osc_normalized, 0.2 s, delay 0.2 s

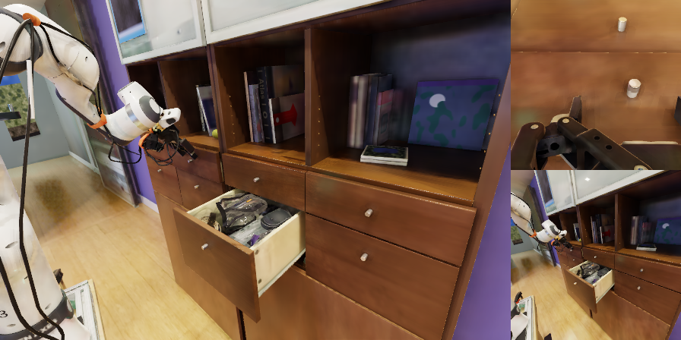R 532 343 -54, 53 6 -85, -14 99 -1, 88. Camera 166 -613 238, 55 76 -35, 79 -61 -8

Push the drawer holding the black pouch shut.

[0.003, 0.000, -0.002, 0.000, 0.000, 0.000, -1.00]
